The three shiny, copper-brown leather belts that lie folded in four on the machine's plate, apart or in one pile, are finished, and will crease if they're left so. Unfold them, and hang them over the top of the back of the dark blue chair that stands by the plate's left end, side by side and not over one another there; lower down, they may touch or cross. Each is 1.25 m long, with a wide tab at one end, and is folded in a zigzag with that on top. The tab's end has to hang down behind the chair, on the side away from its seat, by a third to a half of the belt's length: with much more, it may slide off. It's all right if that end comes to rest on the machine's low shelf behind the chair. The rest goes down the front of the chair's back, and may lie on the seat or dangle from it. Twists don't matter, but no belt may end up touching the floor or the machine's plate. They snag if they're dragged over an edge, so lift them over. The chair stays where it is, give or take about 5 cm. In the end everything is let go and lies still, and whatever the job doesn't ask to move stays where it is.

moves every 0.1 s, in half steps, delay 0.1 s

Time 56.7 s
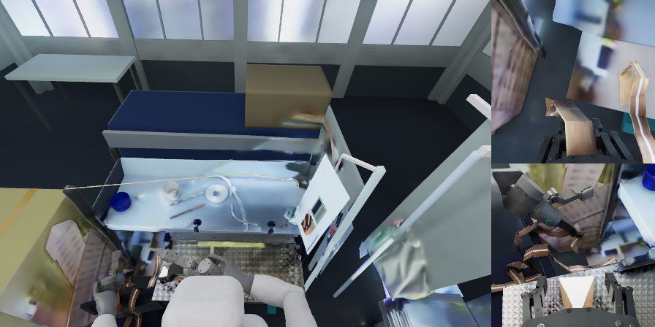C546 R410771346415550517520500598071e543740310 L345836367484583554596500528030e386747266

L506506497
L506506497
L506506497
L506504497
L506504497
L504504498
L504504496
L504504496
L504504498
L502504498
L502504496
L502504496
L502504496
L502504496
L502504496
R490512503 L502504496500500500540
R482522506 L502504496500500500540
R478532504498502498500 L503492494500500500537
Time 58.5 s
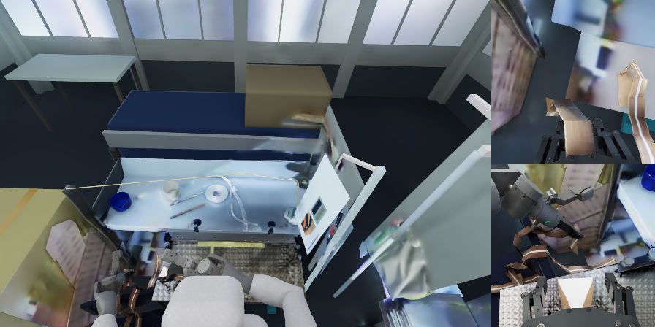C546 R409772346415549518520499598071e542740310 L345836367484582555596500528044e387747266

R476540504 L503482490500502500518
R484536502 L499460486502502500505
R496532498 L492438485506502501500
R500516498 L490410485511504505500
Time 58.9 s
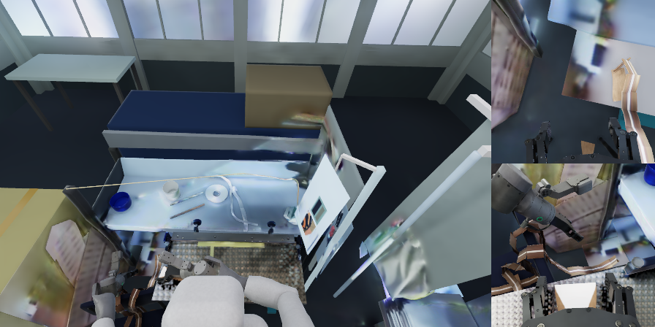C546 R405779347415550518521500598071e538740309 L347831365486582555596499527071e386746261

R500506496 L492396481511504505500
L492390481511504507500
Re503492510 L492388481511506507500
Re503490512 L492402485511506505500
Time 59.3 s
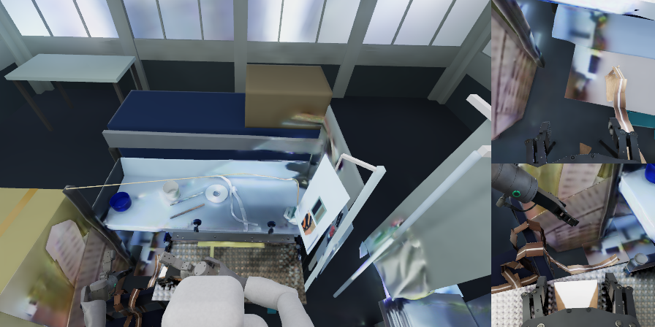C546 R405781347415550518521501598071e537741309 L347812360486578561597499524071e385743249

L493418487509504505500
L495442490504502504500
L496456496504502504500
L494474503
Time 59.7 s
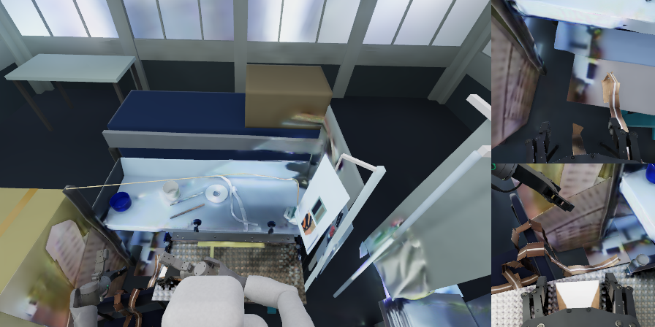C546 R405781347415550518521500598071e538740310 L347799357486575564598499521071e384739241

L494486505
L496490504
L496490504
L496492504
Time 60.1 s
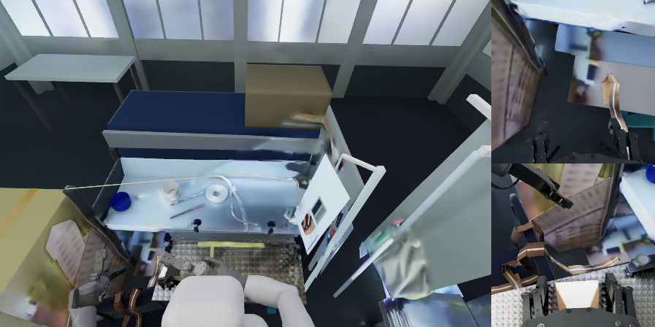C546 R405781347415550518521500598071e538740311 L347798357486575565598500521071e384739241

L496494502
L496496502
L498496502
hold
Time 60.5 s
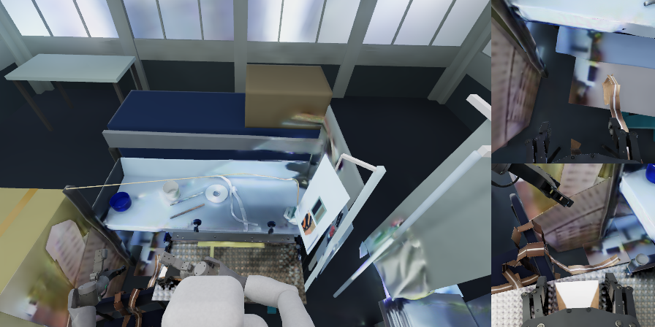C546 R405781347415550518521500598071e538740311 L346797357486574565598500521071e383739241

hold
hold
hold
hold
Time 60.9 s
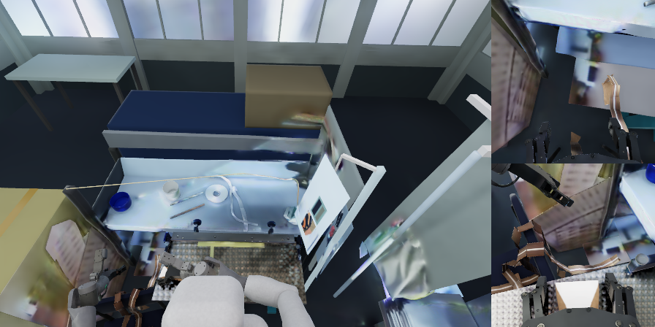C546 R405781347415550518521500598071e538740311 L346797357486574565598500521071e383739241

hold
hold
hold
hold
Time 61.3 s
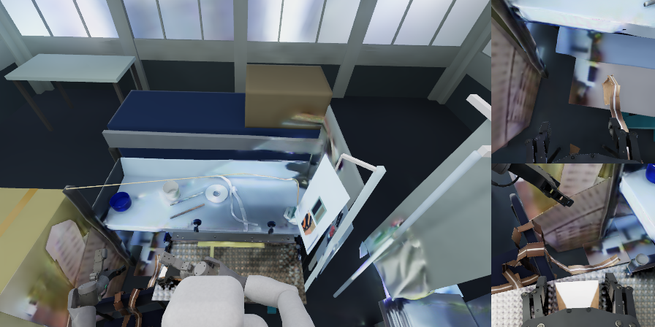C546 R405781347415550518521500598071e538740311 L346797357486574565598500521071e383739241

hold
hold
hold
hold
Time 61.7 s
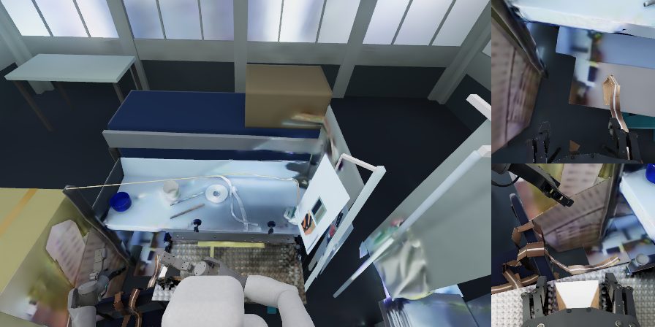C546 R405781347415550518521500598071e538740311 L346797357486574565598500521071e383739241

hold
hold
hold
R500500500500500500460
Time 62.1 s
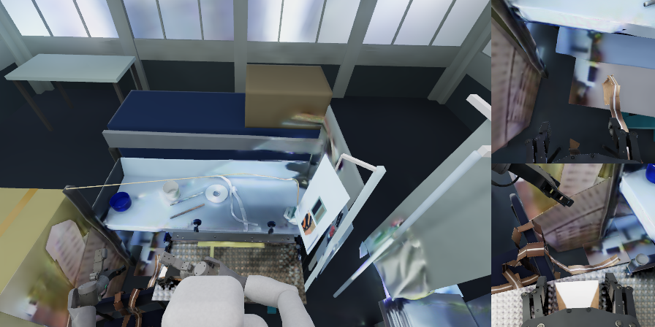C546 R405781347415550518521500598071e538740311 L346797357486574565598500521071e383739241

R500500500500500500460
R500500500500500500460
R500500500500500500460
R500500500500500500460
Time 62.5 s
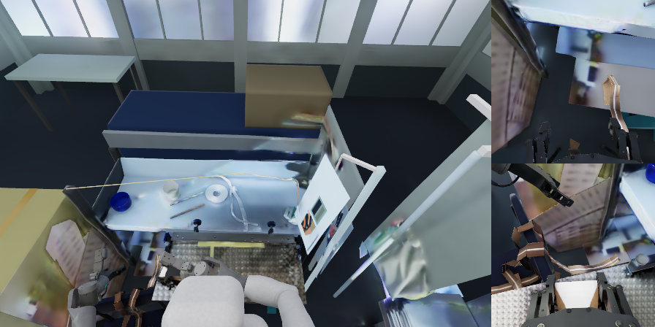C546 R405781347415550518521500598050e538740311 L346797357486574565598500521071e383739241

R500500500500500500460
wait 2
R502486500
R504472500500500502490
R510444501503500506490
